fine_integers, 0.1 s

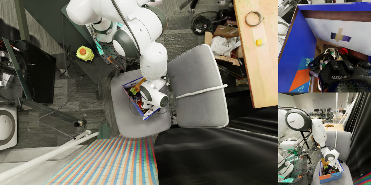R 380 -94 -269, -56 -21 -80, -5 97 -22, 21. Camera 508 -150 942, -7 6 -100, 65 76 0
37995,-9401,-26941,-190,-25214,3071,2126

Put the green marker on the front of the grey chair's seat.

37642,-9013,-25390,-585,-25401,2633,31
